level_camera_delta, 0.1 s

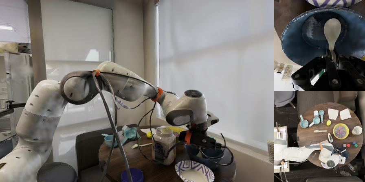R 325 353 665, 29 88 38, -79 0 61, 11. Camera 409, 0 7 100, 100 2 0

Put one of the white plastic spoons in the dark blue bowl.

R501500502500500500489
